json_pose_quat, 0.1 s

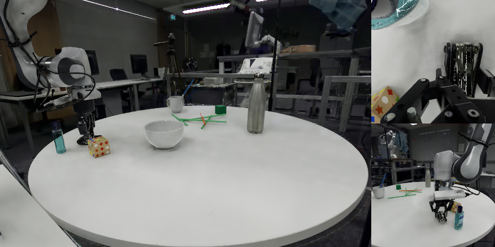R 423 208 20, 0 0 -100, 69 72 0, 43. Camera 65 -584 300, 74 61 -28, 63 -78 -3
{"arm": {"position": [0.423, 0.208, 0.020], "rotation": [0.000, -0.374, -0.927, 0.001], "gripper": 0.043}}

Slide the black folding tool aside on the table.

{"arm": {"position": [0.417, 0.206, 0.020], "rotation": [0.000, -0.378, -0.926, 0.001], "gripper": 0.063}}
